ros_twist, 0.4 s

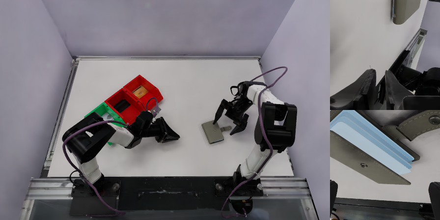R 265 -268 61, -9 29 -95, -50 -84 -21, 85. L 218 -42 59, 25 -86 -44, 14 -42 90, 11. Camera -166 12 948, 51 0 -86, 0 -100 0

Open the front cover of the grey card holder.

right_twist: {linear: {x: -0.001, y: 0.022, z: 0.010}, angular: {x: 0.15, y: -0.18, z: 0.68}}
right_gripper: {position: 0.085}
left_twist: {linear: {x: 0.000, y: 0.000, z: 0.000}, angular: {x: 0.00, y: 0.00, z: 0.00}}
left_gripper: {position: 0.012}
